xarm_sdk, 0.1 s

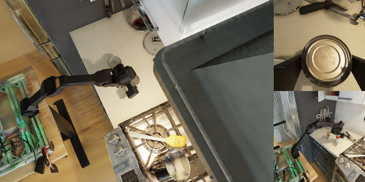R 542 -203 111, 57 -5 -82, -11 -99 -2, 70. Camera 289 -611 1466, 17 24 -95, 82 -57 0
arm.set_servo_cartesian([542.4, -203.0, 110.7, -178.7, -35.0, -6.9])
arm.set_gripper_position(695)

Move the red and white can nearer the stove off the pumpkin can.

arm.set_servo_cartesian([543.4, -203.0, 114.5, -178.9, -35.4, -6.7])
arm.set_gripper_position(293)
